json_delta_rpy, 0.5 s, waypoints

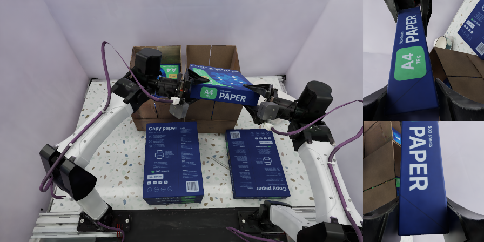R 332 -190 358, 42 90 -6, 49 -17 86, 49. L 341 -62 374, -7 -98 -20, -40 21 -89, 52. Camera -80 -1 851, 54 1 -84, 0 -100 -2

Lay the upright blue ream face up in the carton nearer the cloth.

{"right": {"position": {"x": 60.0, "y": 0.1, "z": 10.0}, "rotation": {"roll": -2.4, "pitch": -0.3, "yaw": 6.8}, "grip": 0.07}, "left": {"position": {"x": 80.0, "y": 10.2, "z": -10.0}, "rotation": {"roll": -7.0, "pitch": 6.3, "yaw": 1.4}, "grip": 0.08}}
